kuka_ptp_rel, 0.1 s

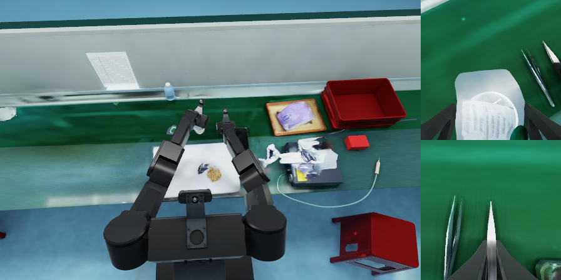R joints -44 7 36 -43 -31 -17 45, 646 -156 -5, 57 1 -82, 3 -100 1, 9. L joints 54 9 -25 33 15 -7 -55, 655 -17 65, 44 -25 -86, -47 -88 1, 72. Camera -90 -30 1234, 47 -3 -88, -5 -100 0

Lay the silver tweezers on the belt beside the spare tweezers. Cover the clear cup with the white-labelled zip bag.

R: PTP_REL {A1 -0.05, A2 0.00, A3 0.00, A4 0.03, A5 0.03, A6 -0.03, A7 -0.08}
R: GRIP(5.0)
L: GRIP(61.5)
